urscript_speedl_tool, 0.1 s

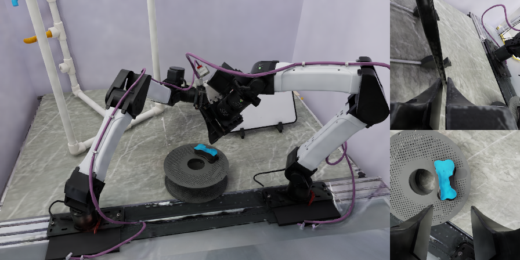R 67 592 763, -43 81 40, 69 1 73, 52. L 86 664 1008, 98 8 -16, -8 -60 -79, 7. Camera 752, 0 60 80, 100 0 0

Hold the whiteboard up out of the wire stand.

speedl(in_tool([0.008, 0.002, -0.028, 0.00, 0.00, 0.00]), a=5) # right
rq_move(119) # right
speedl(in_tool([-0.003, 0.001, -0.002, 0.00, 0.00, 0.00]), a=5) # left
rq_move(255) # left
